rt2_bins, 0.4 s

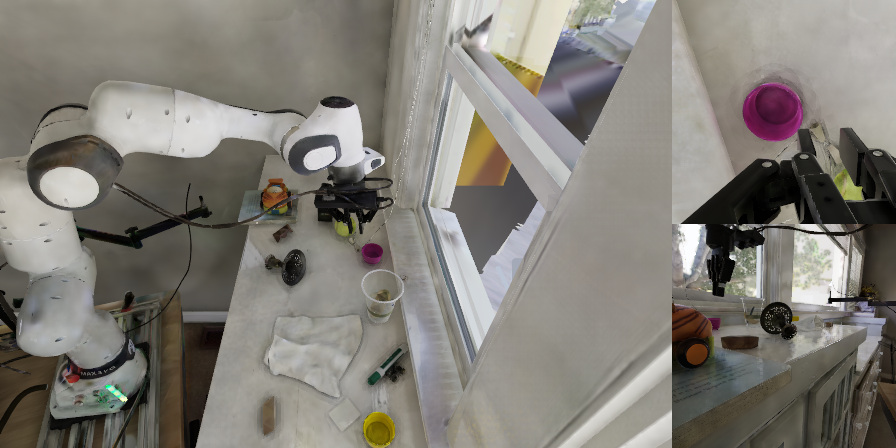R 652 42 115, 14 -5 -99, -86 49 -15, 25. Camera 375 -617 753, 24 71 -66, 95 -32 0

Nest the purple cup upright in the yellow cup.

0 130 134 125 128 128 128 184
